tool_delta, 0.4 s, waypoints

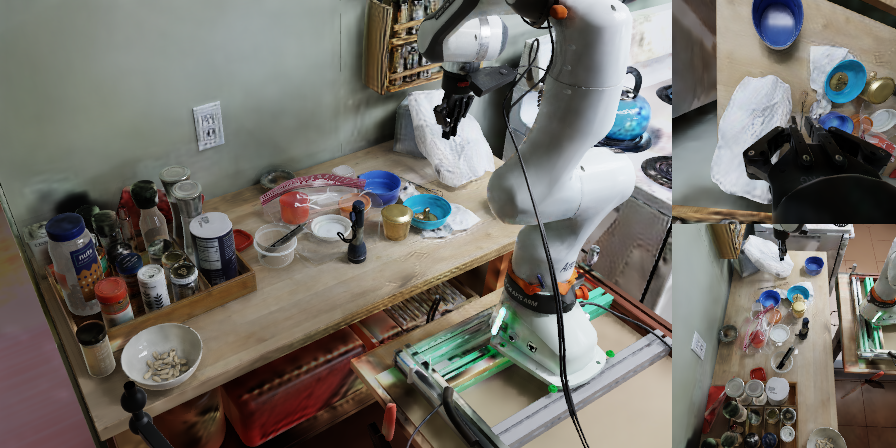R 280 752 1379, -4 100 0, -70 -3 -71, 20. Camera 915, 0 60 80, 100 0 0

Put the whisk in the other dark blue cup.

R447530515503507500501
